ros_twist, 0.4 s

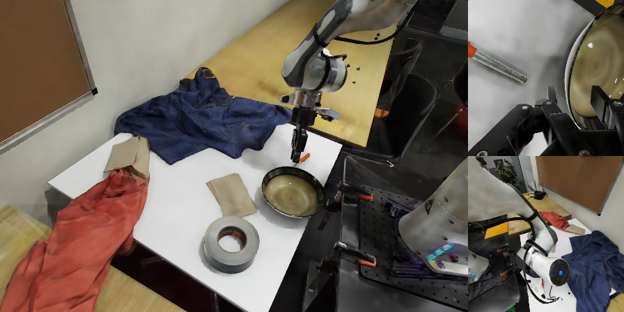R 359 -207 89, -9 51 -85, -14 84 52, 42. Camera 409 520 731, 15 -71 -69, -95 -29 9

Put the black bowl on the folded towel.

twist: {linear: {x: -0.003, y: 0.035, z: -0.055}, angular: {x: 0.00, y: 0.00, z: 0.00}}
gripper: {position: 0.042}
